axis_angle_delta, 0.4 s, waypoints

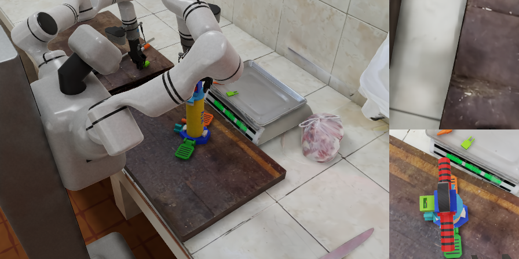R 315 -97 327, 22 13 -97, 50 -87 0, 31. L 407 457 48, 9 -6 -99, -22 97 -8, 11. Camera -221 -833 1010, 42 60 -68, 82 -58 0

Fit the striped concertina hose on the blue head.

right position: -0.6 1.6 -0.1; rotation: 0.88 -0.03 0.48 8.1; gripper: 2.7
left position: -0.5 -0.5 3.6; rotation: -0.99 0.06 0.11 2.0; gripper: 0.0
